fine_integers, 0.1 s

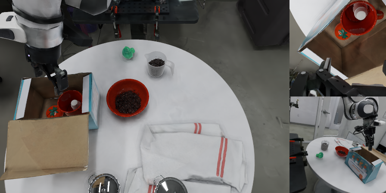R 617 -254 214, 22 -30 -93, 64 76 -9, 82. Camera 894 30 685, -45 0 -89, 0 100 0
61747,-25392,21421,9457,26485,-2970,8248

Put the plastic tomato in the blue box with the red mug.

61984,-25459,21245,9436,26483,-2976,8284
